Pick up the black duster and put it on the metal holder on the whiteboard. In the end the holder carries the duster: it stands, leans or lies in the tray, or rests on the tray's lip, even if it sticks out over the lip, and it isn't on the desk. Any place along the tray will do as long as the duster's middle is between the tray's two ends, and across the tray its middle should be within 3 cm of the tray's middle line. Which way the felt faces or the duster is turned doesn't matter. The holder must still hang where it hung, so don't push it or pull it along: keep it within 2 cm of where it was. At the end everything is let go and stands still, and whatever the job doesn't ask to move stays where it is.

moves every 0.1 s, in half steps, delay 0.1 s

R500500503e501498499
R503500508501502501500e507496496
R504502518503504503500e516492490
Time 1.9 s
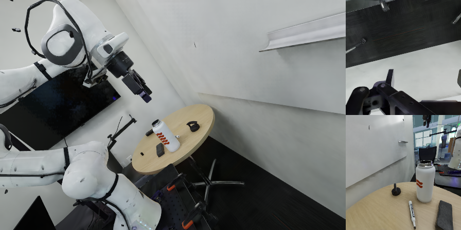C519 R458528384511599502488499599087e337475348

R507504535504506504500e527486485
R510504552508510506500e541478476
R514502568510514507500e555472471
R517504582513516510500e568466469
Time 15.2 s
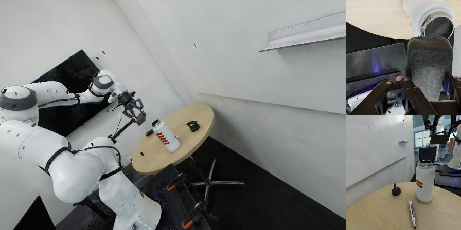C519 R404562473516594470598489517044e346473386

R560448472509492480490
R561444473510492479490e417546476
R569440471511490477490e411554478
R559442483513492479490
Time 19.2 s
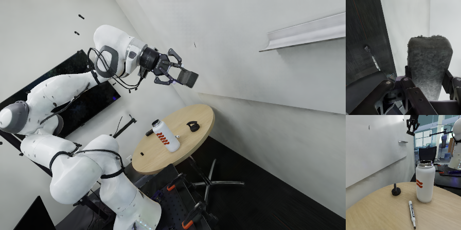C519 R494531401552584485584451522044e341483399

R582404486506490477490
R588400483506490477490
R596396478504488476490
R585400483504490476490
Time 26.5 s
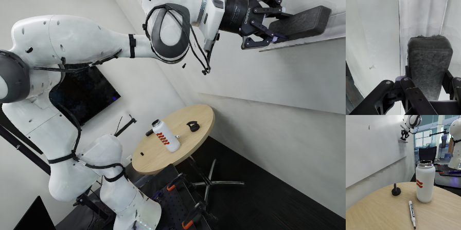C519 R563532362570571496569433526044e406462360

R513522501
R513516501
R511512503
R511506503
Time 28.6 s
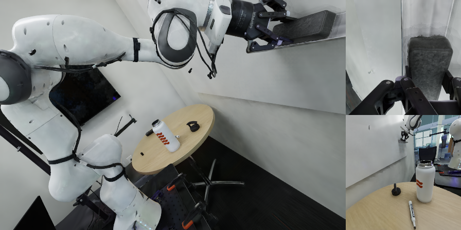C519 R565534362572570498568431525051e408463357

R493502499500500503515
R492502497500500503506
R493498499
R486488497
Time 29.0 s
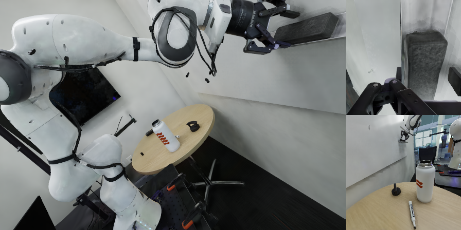C519 R565534362571570498569432525067e408463357

R480478494
R460450486
R442428476
R427412471494502500521
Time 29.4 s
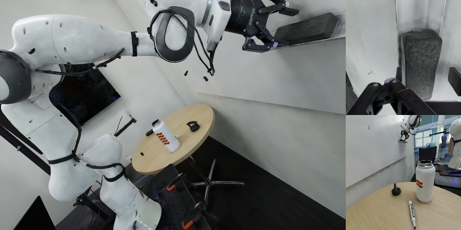C519 R563530361571571501568431523067e405462360

R418408471492502500521
R425428473492502500518
R436448479492502500508
R455474486
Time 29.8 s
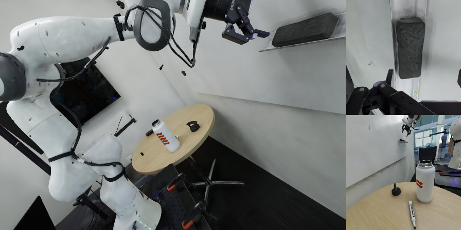C519 R556518358571571499569432525088e396461369

R469492489
R479500493
R484502493
R486500494
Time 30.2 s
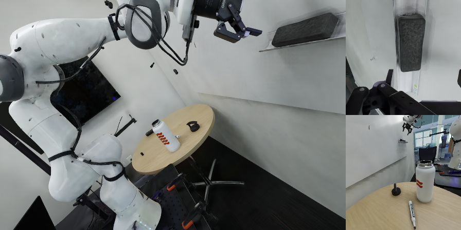C519 R554517358570571498569432525088e393461372

R486500494
R487498496
R489498497
R492498500
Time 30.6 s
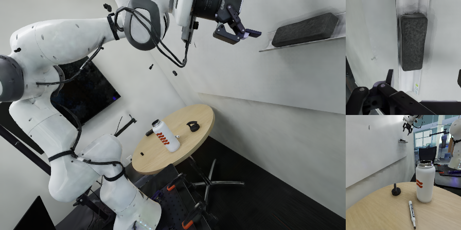C519 R552517357571571498569432526088e392461373

R496500501
hold
hold
hold
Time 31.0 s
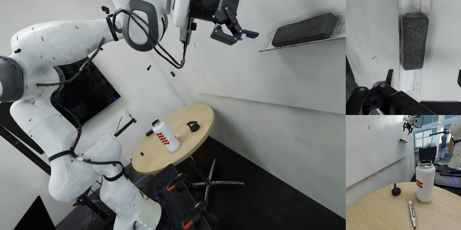C519 R551517357571571497569432526088e391461374

R504500499
R504500499
R504500499
hold
R504500501
R504500501
R504500501
R504500501
R504500501
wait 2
R504498501
R504498501
hold
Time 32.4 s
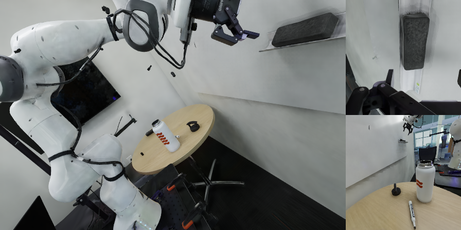C519 R552517357571571498569432526088e391461374

hold
hold
hold
hold
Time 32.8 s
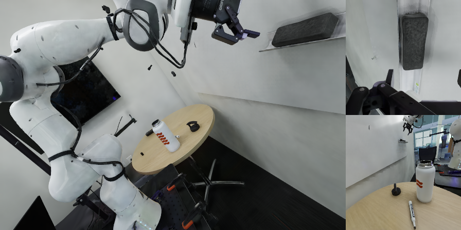C519 R552517357571571498569432525088e392461373

hold
hold
hold
hold
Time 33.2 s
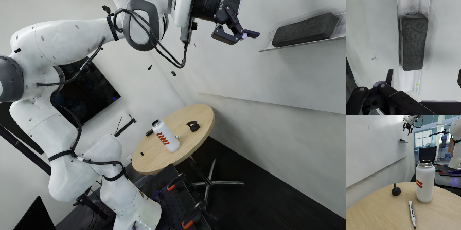C519 R552517357571571498569432526088e392461374

hold
hold
hold
hold
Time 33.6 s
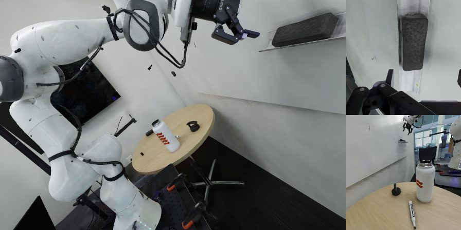C519 R552517357571571498569432526088e392461374

done
